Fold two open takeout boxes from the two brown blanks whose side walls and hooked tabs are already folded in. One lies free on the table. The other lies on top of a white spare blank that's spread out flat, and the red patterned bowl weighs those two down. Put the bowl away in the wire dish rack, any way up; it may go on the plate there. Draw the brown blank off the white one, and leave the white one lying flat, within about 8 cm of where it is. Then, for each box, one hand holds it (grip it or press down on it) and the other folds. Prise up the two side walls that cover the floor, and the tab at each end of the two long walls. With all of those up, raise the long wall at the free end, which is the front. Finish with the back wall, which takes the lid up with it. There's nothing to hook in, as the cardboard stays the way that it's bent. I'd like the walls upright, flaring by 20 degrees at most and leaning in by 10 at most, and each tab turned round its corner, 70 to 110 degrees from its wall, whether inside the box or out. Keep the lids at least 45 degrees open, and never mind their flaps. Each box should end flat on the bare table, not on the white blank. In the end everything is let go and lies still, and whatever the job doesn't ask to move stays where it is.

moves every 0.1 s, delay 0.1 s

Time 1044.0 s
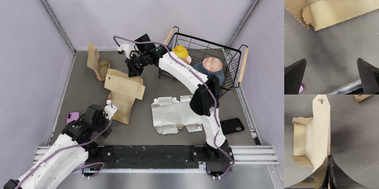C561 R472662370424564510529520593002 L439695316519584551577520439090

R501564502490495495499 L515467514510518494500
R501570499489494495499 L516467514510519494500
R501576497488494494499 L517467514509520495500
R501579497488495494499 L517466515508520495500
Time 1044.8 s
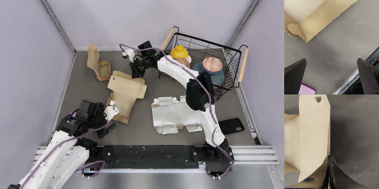C561 R473680380423563511529518594002 L443689313537585537554513417090

R501570487488495494499 L524473519509521493500
R503570485487496494499 L526476519509523493500
R502566482488496495499 L529479521508527493500
R503565481488496494499 L531481524508530492500
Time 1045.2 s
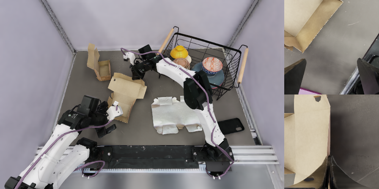C561 R473688383423563511528518594002 L447687313544586526538508408090

R503559480487496494499 L530487525508531492500
R503552479487496494499 L529490526508532491500
R504548478487496494499 L527492528509532490500
R504545478487496494499 L527493530510532490500
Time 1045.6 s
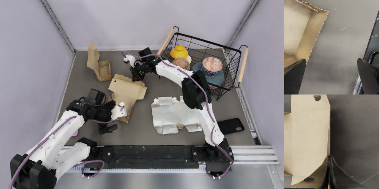C561 R473692383423563512528517594002 L452689314550586506513499401090

R505546477487496494499 L525495530510532489500
R505546477487496494499 L524497529510531489500
R505544478487496494499 L520501527511523489500
R504534482490497495499 L516507524511515491500
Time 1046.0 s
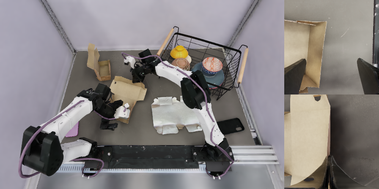C561 R473697382423564508527521594002 L456694317552584487485494401090

R504518488493498496499 L513510521512508492500
R502503493497499498499 L512514521512504492500
R502499496 L511508522512502493500
R503499497 L512506523512502493500
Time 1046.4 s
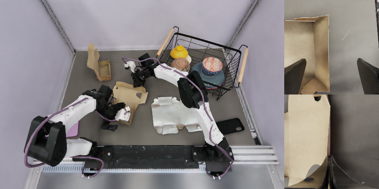C561 R474704379425566503526526593002 L457700317552583482476494403090

R503499498 L512504525512501493500
R503499498 L512504523511501493500
R502499499 L511504522510501493500
R502499499 L511502523510501493500
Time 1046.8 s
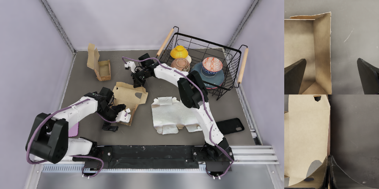C561 R474704379425566502526527593002 L457704317553583483476495403090

R502499500 L511501523511501493500
R501498501 L511500522510501493500
R501498501 L511499522510501493500
R501498501 L511499522510501494500
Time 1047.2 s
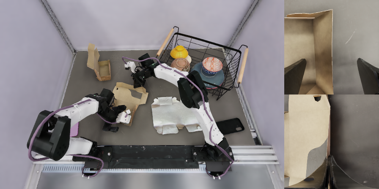C561 R474704378425567501526527593002 L457707317553583483475496403090

R500498502 L511498522510501494500
R500498502 L510495522510500494500
R500498502 L510493522510500494500
R500499502 L510493521509500494500
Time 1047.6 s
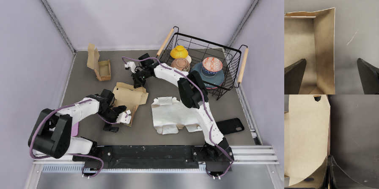C561 R475704378426567501526528593002 L457708318553583483475496403090

R500499502 L510493520509500494500
R500499502 L510492519509501494500
R500499502 L509493518508501495500
R500499502 L507493515507500496500
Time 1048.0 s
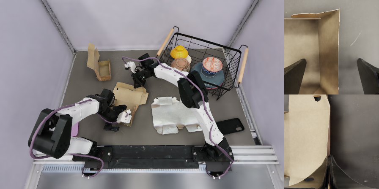C561 R475704378426567501526528593002 L458708319555582485475499403090

R500499502 L505494512505500497500
L503494509504500498500
L502495506
L501497502
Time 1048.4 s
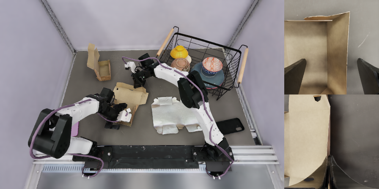C561 R475704378426567501526528593002 L459707322557581489475504403090

hold
R500498501
hold
L499501498
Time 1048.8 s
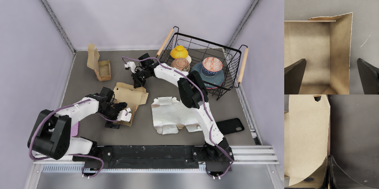C561 R475704378426567501526528593002 L460706323558581490475506403090

L499501498
L499501498
L499501498
L500501498
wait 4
L500501500
L501502501
L501502502
L502503502499501500500
L501503502499501500460
L501503502499501500460
L502501502500500500460
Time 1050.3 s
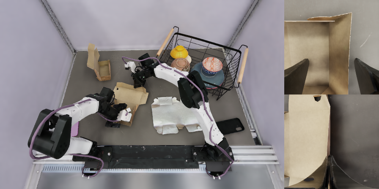C561 R475704378426567501526527593002 L460707323558581489475505403066

L502500503500500500460
L502500503500500500460
L502500503501501500472
L501501502501501500493
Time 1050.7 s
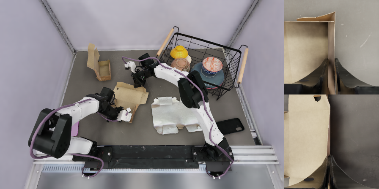C561 R475704378426568502527527593002 L460707323558581489475505403009

L501501500
L500502498
L500501498
L500501498
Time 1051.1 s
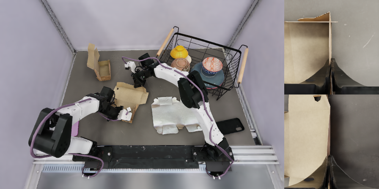C561 R475704378426568502527527593002 L460707324558581490475506403002

L500501498499500500540
L500501498499500500540
L499501498499500500538
L499500499499500500510
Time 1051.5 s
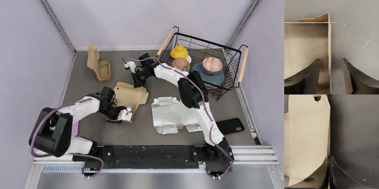C561 R475704378426568502527526593002 L460707324558581489474506404041

L499500499500500500506
hold
hold
hold
L502499498498493500515
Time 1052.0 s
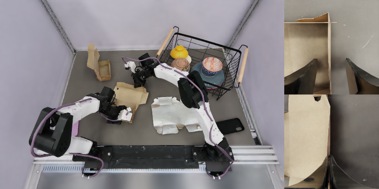C561 R475704378426568502527526593002 L460707324558581489474505404049

L505498497495487501515
L507498495493482501524
L508497496493480501514
L506498497494479501519
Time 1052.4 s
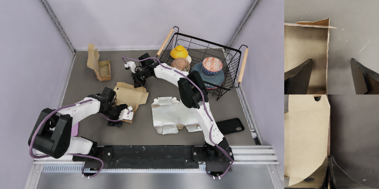C561 R475704378426568502527526593002 L462707322558581490482500402071

L505498499494480501510
L504499500496482502513
L503499502497485502507
L501501503499489502505
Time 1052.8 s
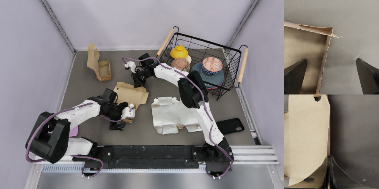C561 R475704378426568502527526593002 L464706320559580493497494400088

L500503504500492502500
L499506504501494502500
L499508504502496502500
L498509504502497502500
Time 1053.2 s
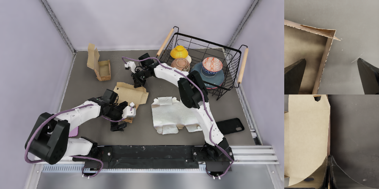C561 R475704378426568502527526593002 L464707320559580495503492400090

L498510504502497502500
L499510504501498502500
L498510504501498502500
L498508503
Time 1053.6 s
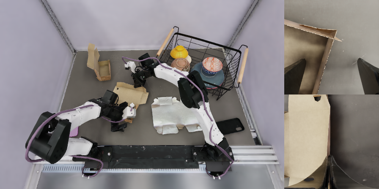C561 R475704378426567502526526593002 L464708320560580496504492400090

L498507502
L498507502
L497507501
L497507500500498502500
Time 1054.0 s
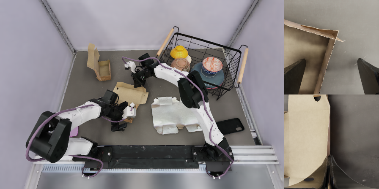C561 R475704379426567502526526593002 L465708321560580497504493400090

L497507500500498502500
L497506499500498502500
L496506499499498502500
L496506498499498502500
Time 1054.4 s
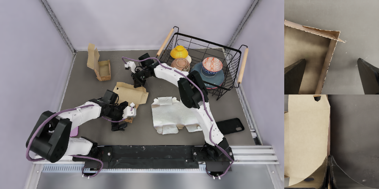C561 R475704379426567502526526593002 L465708322560580497504494400090

L496506498499498503500
R501492500 L496506498499498503500
R501483500 L496506498499498503500
R501472498 L496506498499498502500
R500461496 L496506498499498503500
R499451491 L496506498499498503500
R498447487 L496506498499498503500
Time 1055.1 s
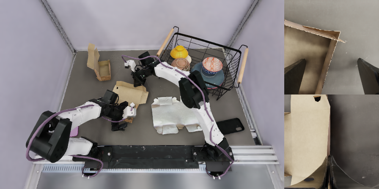C561 R475699378426567502526527593002 L465708322560580498504494400090

R495448482 L496506498499498503500
R493450479 L495506498499498503500
R491454475 L495506498498498503500
R490456472 L495506498498498503500
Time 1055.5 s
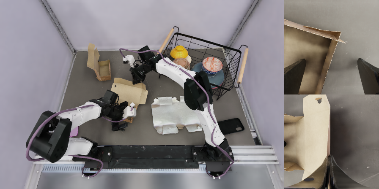C561 R474686374426567502527528592002 L465708322560580498504494400090

R490460469 L495506498498498503500
R489464467 L495506497498498503500
R490471467 L495506497498498503500
R491477470 L495506496498498503500
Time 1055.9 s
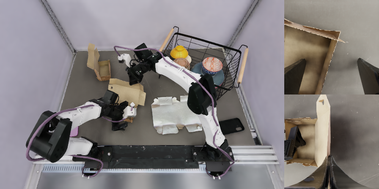C561 R471674364426567500525528593002 L465708322561580499504495400090

R495486481 L495506496498499503500
R496489485 L495506495498499503500
R497492488503502499499 L494505495497499503500
R497492489503503499499 L494505494497499503500
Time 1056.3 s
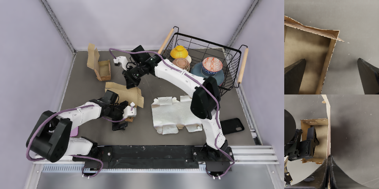C561 R468670356426567499524529593002 L465709323561579499505496400090

R496492488502502499499 L494505494497499503500
R497493491502502499499 L494505494497499503500
R498494493502503500499 L494505494497499503500
R498494495502503500499 L494505494497499503500
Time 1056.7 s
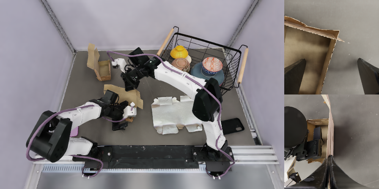C561 R467668351426567499524529593002 L465709323561579499505496400090

R498494494503503500499 L494505494497499503500
R497494495503502500499 L494505494497499503500
R497494495503502500499 L494505494497499503500
R498494497503502500499 L494505494497499503500
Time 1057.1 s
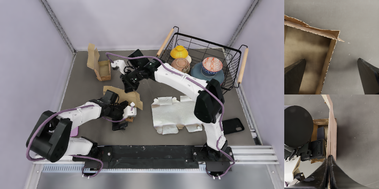C561 R467668349426567499525528593002 L465709323561579500505496400090

R499495500503502500499 L494505494497499503500
R499495501502502500499 L494505494497499503500
R499495502502502500499 L494505494497499503500
R499495502502502500499 L494505494497499503500
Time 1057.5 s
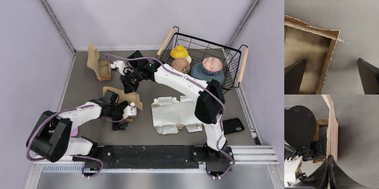C561 R466668348426567499525528593002 L465709323561579500505496400090

R499495502502502500499 L494505494497499503500
R499495502 L494505494497499503500
R499495502 L494505494497499503500
R499495502 L494505494497499503500
R499495502 L494505494497499503500
R499495502 L494505494497499503500
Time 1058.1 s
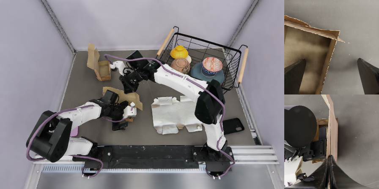C561 R466668348427568500525527593002 L465709323561579500505496400090

R499495502 L494505494497499503500
R499495502 L494505494497499503500
R499495502 L494505494497499503500
R499495502 L494505494497499503500
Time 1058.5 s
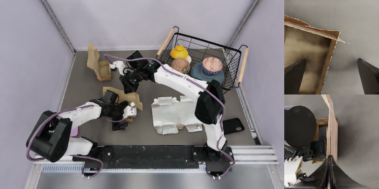C561 R466668348427568501526527593002 L466709323561579500505496400090

R499495502 L494505493497499503500
R499496502 L494505493497499503500
R499496501 L494505493497499504500
R499496501 L494505493497499504500
R499496501 L494505493497499504500
R499496501 L494505493497499503500
R499496501 L493505493496499503500
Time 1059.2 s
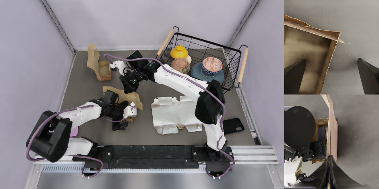C561 R467668348427568501527527592002 L466709323561579500504496400090

R499496501 L493506493496499503500
R499496501 L493506493496499503500
R499497501 L494505493496499503500
R498497501 L494505492496499504500
R500499500501499501529 L493506492496499504500
R501501499501499501529 L493505493496499504500
R501502499501499501524 L494505493496499503500
R500510499 L494505493496499503500
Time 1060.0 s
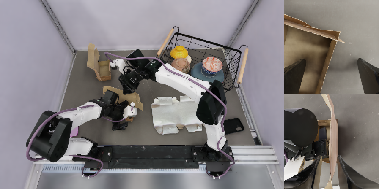C561 R467664348425566503527526593029 L466709323561579500505497400090

R505507501498499497500 L494505493496499503500
R510500504497498496500 L494505493496499503500
R511500503497498495500 L494505493496499503500
R514493503496498495500 L497496496496499503500
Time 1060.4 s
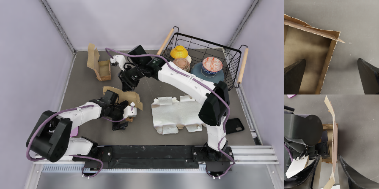C561 R467656349423563506527524593030 L466709323561579500505497400090

R518495501494497493500 L499488500496499503500
R528495504493496492500 L499471498496499503500
R535497510494495492500 L499456495497499502500
R529519507492495490500 L500445494
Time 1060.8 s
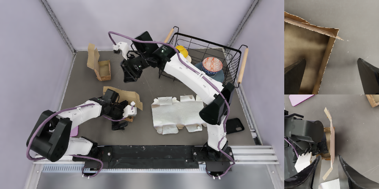C561 R472641353421560510528522594030 L465707322558582497506493400090

R518536500490495489500 L499440492
R505546494490494489500 L499453491
R498546491490493490500 L495458486
R496544493492493492500 L493462484
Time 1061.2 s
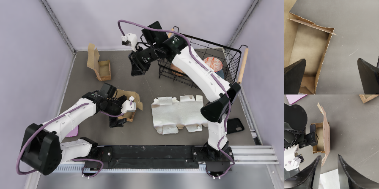C561 R479637356422562511531522593030 L465693322558581499507494400090

R495543494492493492500 L492459485
R494541495492494493500 L495465490
R495537497493496493500 L495470491
R497526497495498495500 L495474492
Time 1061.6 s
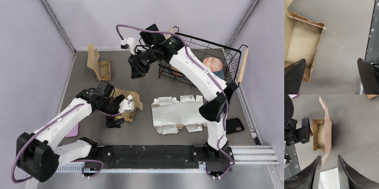C561 R479643355424565505527524593030 L463684318557582497507492401090

R500510498 L496473494
R500497500 L497473496503501497500
R500492501 L498475497504501497500
R500492501 L498477498504501497500
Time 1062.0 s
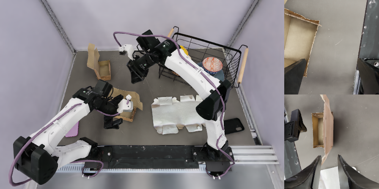C561 R478649354427568501527527592030 L462681316556582495507490401090

R500492501 L498477499504502497500
R500492501 L499477500504502497500
R500493501 L498478500504502497500
R500493501 L499481500504502497500
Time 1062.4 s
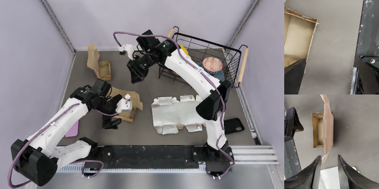C561 R478649354427568501527527592030 L461678315556583495507489401090

R500493501 L500483500505501497500
R500493501 L501485501505501497500
R500493501 L501485502505501496500
R500493501 L501486502505501497500
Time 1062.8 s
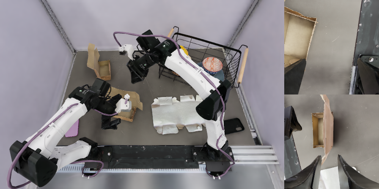C561 R478649354427568501527527592030 L460677314556583495507489401090

R500493501 L501487502504501497500
R500494501 L502488503504501497500
R500495501 L501492502503501497500
R500497501 L501497501
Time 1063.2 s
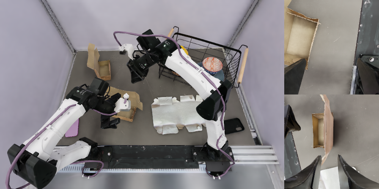C561 R478648354426568501526527593030 L460674315557582498506493400090

hold
L502500499
L503500498
L502500499
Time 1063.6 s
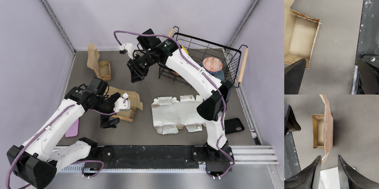C561 R478647354426567502526526593030 L460673315558581498506494400090

hold
hold
hold
hold
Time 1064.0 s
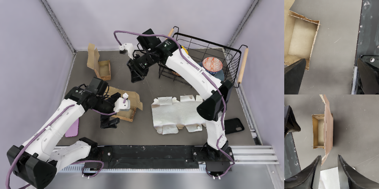C561 R478647354426567502526526593030 L461673315559581498505493400090

hold
hold
hold
hold
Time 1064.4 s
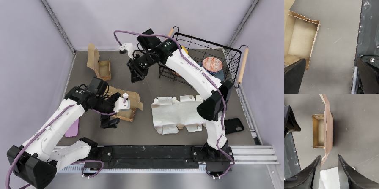C561 R478647354426567502526526593030 L461673315559581498505493400090

hold
hold
hold
hold
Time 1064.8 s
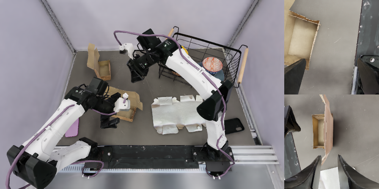C561 R478647354426567502526526593030 L461673315559581498505493400090

hold
hold
hold
hold
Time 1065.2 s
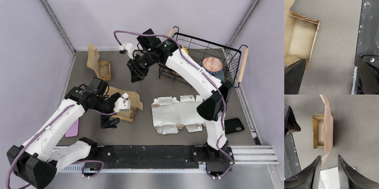C561 R478647354426567502526526593030 L461673315559581498505493400090

done
